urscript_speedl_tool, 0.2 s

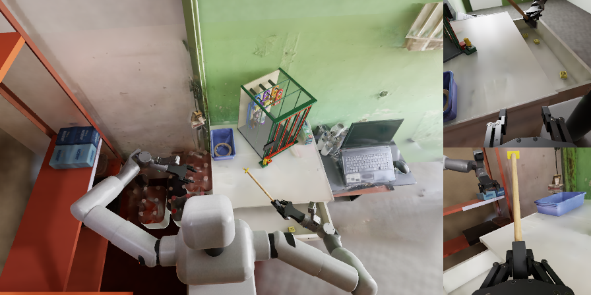R 262 1152 375, -86 -10 50, 49 15 86, 18. L -156 1094 501, 89 42 -15, -17 0 -99, 51. Camera 1241, -1 85 52, 100 1 0

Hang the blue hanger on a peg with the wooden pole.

speedl(in_tool([-0.093, -0.070, 0.158, 0.63, -0.22, -0.03]), a=5) # right
rq_move(255) # right
speedl(in_tool([0.000, 0.000, 0.000, 0.00, 0.00, 0.00]), a=5) # left
rq_move(72) # left
